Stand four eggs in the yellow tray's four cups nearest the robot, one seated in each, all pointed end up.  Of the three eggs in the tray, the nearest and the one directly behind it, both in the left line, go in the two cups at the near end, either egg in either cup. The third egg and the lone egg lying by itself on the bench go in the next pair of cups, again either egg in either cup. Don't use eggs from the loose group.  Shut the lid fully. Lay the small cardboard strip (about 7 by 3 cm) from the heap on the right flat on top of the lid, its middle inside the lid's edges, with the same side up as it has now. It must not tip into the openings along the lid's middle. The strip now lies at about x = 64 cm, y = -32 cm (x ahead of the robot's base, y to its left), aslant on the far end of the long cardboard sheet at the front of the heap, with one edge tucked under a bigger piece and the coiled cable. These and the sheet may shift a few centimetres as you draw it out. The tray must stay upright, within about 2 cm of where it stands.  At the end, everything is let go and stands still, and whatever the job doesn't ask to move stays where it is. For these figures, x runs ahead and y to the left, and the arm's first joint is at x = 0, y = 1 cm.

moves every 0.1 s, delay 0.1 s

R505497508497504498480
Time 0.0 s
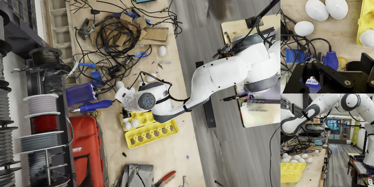C581 R471788286461592506517514402088e604690314

R510495515495507495480
R522492533489516489482
R534488548484522484492
R545486560479528480500
R552485566476532478500
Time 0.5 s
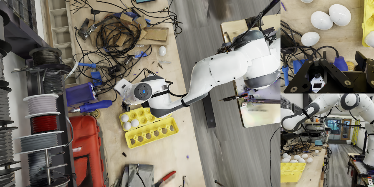C581 R475789295471596502503503400067e604688319

R557487566474534477500
R560489564473534476500
R560491562473534476500
R559491560474534476500
R558491559474535476500
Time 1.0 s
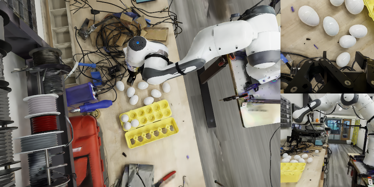C581 R492787323495597478458478412067e606678337

R556491557474535477500
R554490557474535477500
R552490557474535477500
R551489558474536476500
R549489559474536476500
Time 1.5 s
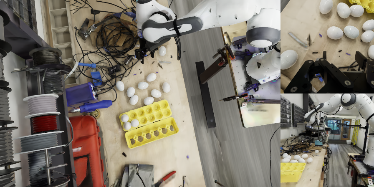C581 R511787349506585447419474448068e609675354

R547498559474535477500
R544507559475534478500
R537524552478529480500
R531536545481524483500
R521536531486517487500
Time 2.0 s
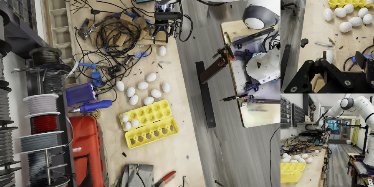C581 R529790373499564423401489493068e613678371

R512530521490513490500
R502516511494507493500
R496503505496504496500
R493495502497502497500
R493492502498502498500
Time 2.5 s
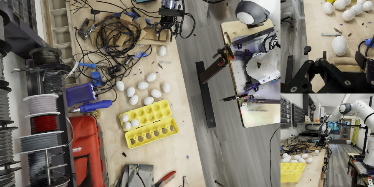C581 R535800380494557418400498506068e612685378

R494493502498502498500
R495495502
R497497502
R498499502
R500501502
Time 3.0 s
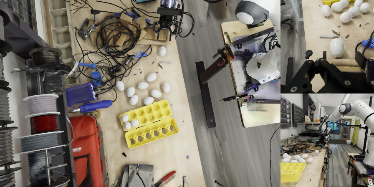C581 R533798380494556417400500507068e612686379

R500501502
hold
hold
hold
hold
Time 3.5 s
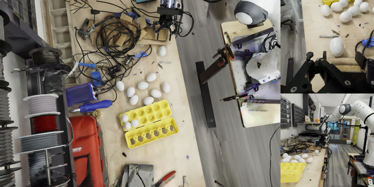C581 R533799380494556417400500507068e611687379

hold
R498508489500497500500
R496517479500495500500
R495524471500495500500
R495530466501496501500
R495529471502497501500
R496525476502498502500
R499518483502499502500
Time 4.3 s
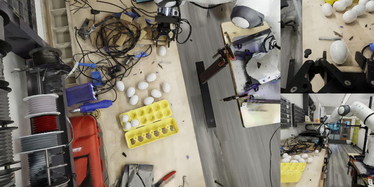C581 R532806371498554416400503504068e608690377

R501512488502500503500
R502508493502500503500
R502505495502499503500
R502504495502499504500
R502504495502499504500
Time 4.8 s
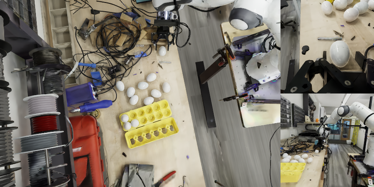C581 R532809368499554416400503504068e607692376

R502504495502499503500
R502504495502499503500
R503503495502499503462
R502500497501499502462
R502498498501500501464
R501496500501500500474
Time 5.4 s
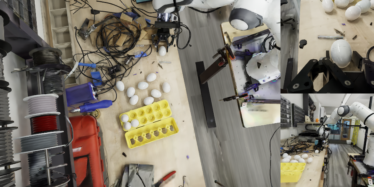C581 R532811367498555417400501503051e607691376

R501495500501500500484
R501496500500500500486
R501498500500500500486
R501500500500500500486
hold
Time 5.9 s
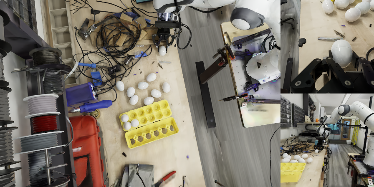C581 R532809367498556417400500503044e607690375

hold
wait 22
R500494508
R500488515
R499468512505500500490
R500449505509499499490
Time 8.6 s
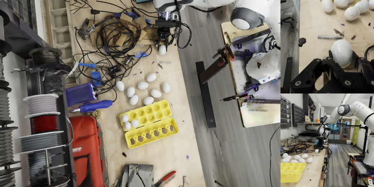C581 R532809369497557418400499504044e608688374

R500435480517499498490
R503429457523499496490
R506437434530500495490
R510447420535500495490
R514466415538501496490
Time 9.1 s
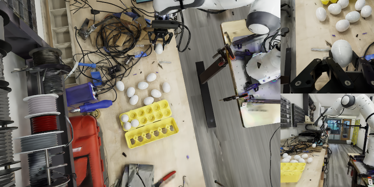C581 R525790361496574433400497502044e614672361

R516482415540501497490
R516494419540501497490
R513500423540502498490
R508502426540502499490
R503502428540502500490
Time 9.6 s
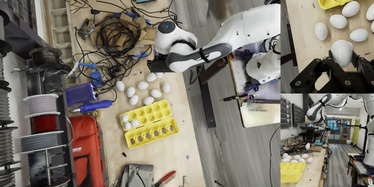C581 R525784326500597477400500499044e626658336

R498504429541502501490
R491506429542502502490
R485516435543503501490
R480524441543503501490
R477526456537502502490
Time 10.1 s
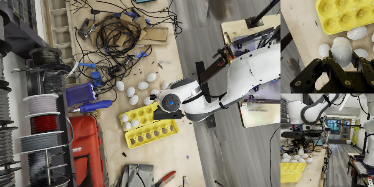C581 R528785295501596527400501498044e626663314

R476526469531502502490
R477517487521502503490
R480507499513502503490
R483499506507502502490
R488494508505502502490
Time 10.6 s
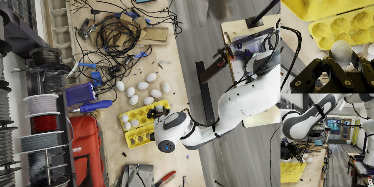C581 R525794283500585553400501498044e620681297

R492493506504501501490
R496495505503501501490
R497498503
R498501502
R499502501
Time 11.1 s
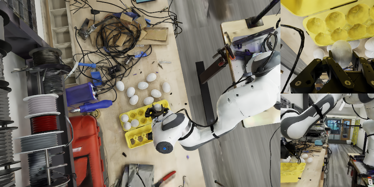C581 R523792285499583556400499499044e619683296

R500502500
hold
hold
R501500498
hold
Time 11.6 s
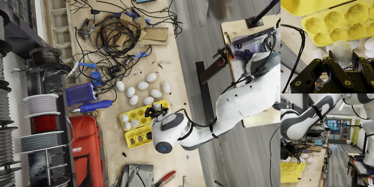C581 R522792285499582557400499500044e619683296

hold
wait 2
R500510503
R500522506
R500529505
R499533504
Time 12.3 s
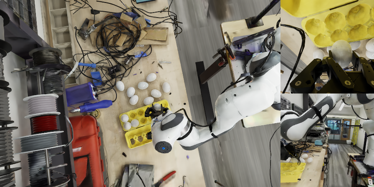C581 R522795286500582557400500500044e618684296

R499528501
R499521500
R498512498
R497506498
R497503498
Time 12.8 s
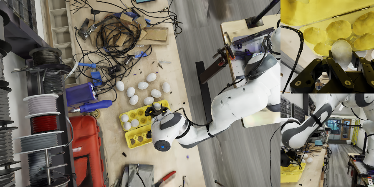C581 R523802287501582557400501500044e616688295

R497502498
R497502498
R498502499
R499502500499500500514
R500502501500500500512
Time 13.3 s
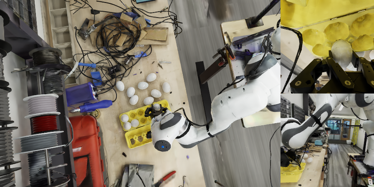C581 R522803286499583557400499500044e616688295

R501502501500500500512
R501502501500500500505
R502501501
R502501501
hold
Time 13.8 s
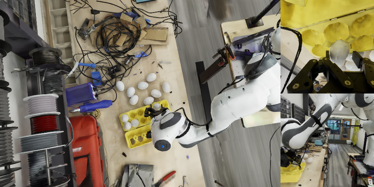C581 R522803286499583556400499500056e616688295

hold
hold
hold
hold
hold
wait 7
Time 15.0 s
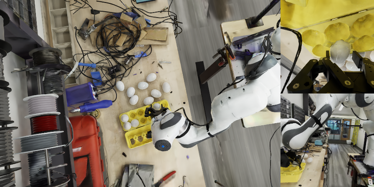C581 R522803286499582557400499500056e617687295

hold
R500489500
R501479500
R494460497497498500500
R489444494494497500500
R467451486485491500506
R448465478477485500506
R429481473470481501505
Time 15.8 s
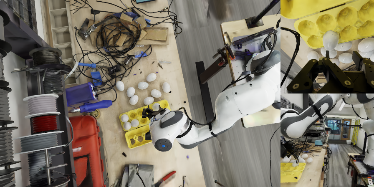C581 R516791283494587549400495496059e618683298

R419493470468480502500
R418503470470481502500
R418510468473482503500
R431517471480486502500
R443521474485489501500
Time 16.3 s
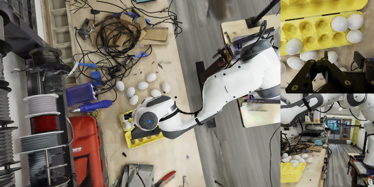C581 R491786273484598512403487479062e609687308

R461518480491492501500
R475512486495494500500
R486506492497496499500
R491501495498497499500
R494499498498497498500
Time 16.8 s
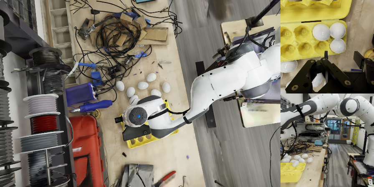C581 R480791268481598502405482475062e602700309

R496500500498497498500
R495499500498498499500
R494497500
R495495498
R497495497
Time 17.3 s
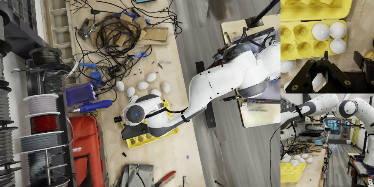C581 R479792268483599500405484473062e601703311

R499497497
R500499498
hold
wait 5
R499514500
R496529500
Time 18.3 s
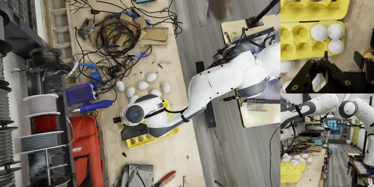C581 R479791267483598500405483473062e600704311

R495536500
R493536499
R492527499
R492517500
R492507500
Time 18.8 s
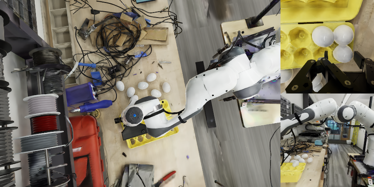C581 R480803268485599501405485472062e599710310

R493501500
R493498501
R493498501
R494499501
R494499501
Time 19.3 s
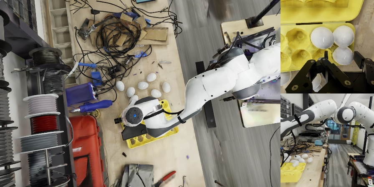C581 R479804267484599500405485472062e599712310

R495500502
R496500502
R498501502500500500468
R499500501500500500468
R500500500500500500470
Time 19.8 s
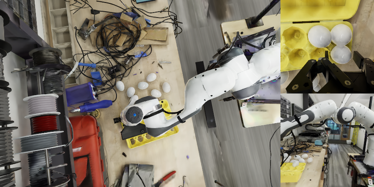C581 R478804268483598500405483473055e599712310

R501500500500500500480
R501500499500500500486
R501500500500500500486
R501500500500500500486
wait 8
R502491500
R503481500
R506460500
R509441500
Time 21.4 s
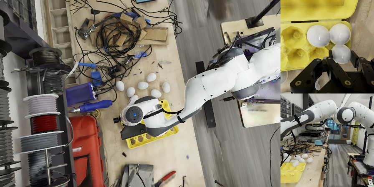C581 R477802267482598499405482473044e599711310

R528436503500500498490
R533450504500500497490
R552456508499500496490
R570472510498500496490
R587483513496500496490
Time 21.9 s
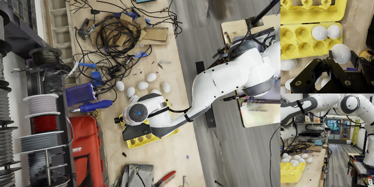C581 R481784267480598497406480474044e604694311

R602491515495500496490
R617502519496499494490
R624525523497499491490
R625544524498498490490
R602551521499498491490
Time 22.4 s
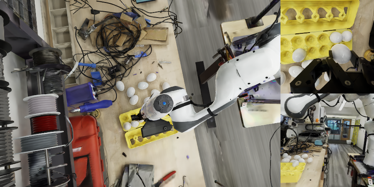C581 R504777268479597489405477477044e619669316

R569539513499497496490
R538516505499497499490
R519501500
R510492496
R507489495
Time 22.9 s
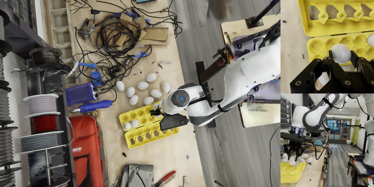C581 R524792274484598489404482477044e624663318

R506490494
R506492494
R505494495
R503496498
R502498500
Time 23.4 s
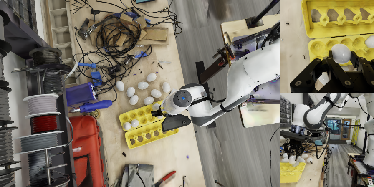C581 R526789272484598488405481475044e626661319

hold
hold
hold
hold
hold
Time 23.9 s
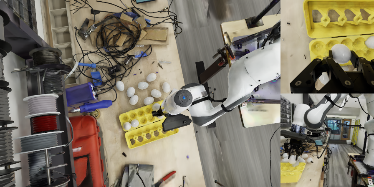C581 R526789272484598488405481475044e626661319

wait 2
R498511499
R496520499
R494530499
R492537498
R490537497
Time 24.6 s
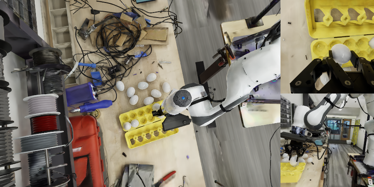C581 R527792273486598488405483475044e625662318

R489535496
R488527495
R487521494
R489514495
R491510497
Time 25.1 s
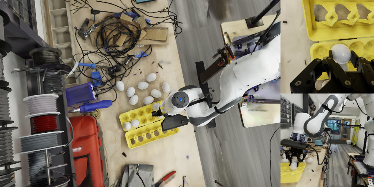C581 R527802273486598488405483475044e621666317

R491508497500500501514
R491507497500500501511
R491507497500500501511
R491507497
R491506497
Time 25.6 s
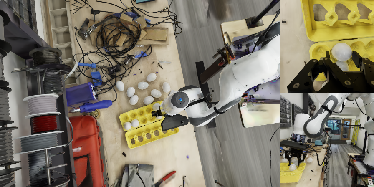C581 R527802273486598488405483475055e620667316

R492506497
R494505498
R496503499
R498501500
R499499500
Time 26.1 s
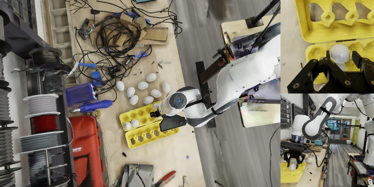C581 R525804272485598488405483475055e619669316

R500498500
R501498501
R501498501
R502498501
R502498501
R501498501
R502498501
R502498501
R502498501
R502499501
R502499501
R502499501
R502499501
R502499501
R502499501
R502500501
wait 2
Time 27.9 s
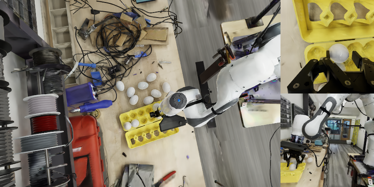C581 R525804272485598488405482475055e619669315

hold
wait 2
R500490500
R500481500
R499462499500496500500
R498447499501491499500
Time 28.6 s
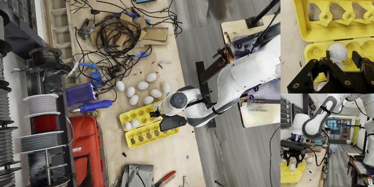C581 R524801272484598488405481474055e620668316

R490455496503478499507
R481469494505466499507
R472486493506458499506
R465499491507455499500
R460506490507453499500
